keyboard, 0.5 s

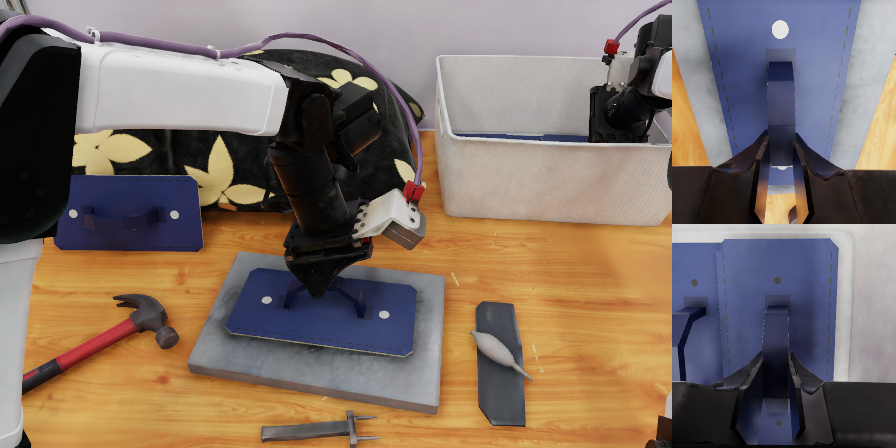R 446 499 745, 4 74 67, 100 2 -8, 20. L -25 477 422, 30 94 -15, -18 -10 -98, 20. Camera 549, -1 67 75, 100 2 0

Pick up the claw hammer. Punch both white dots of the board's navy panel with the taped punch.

R> f1 z47 L> r1 z46
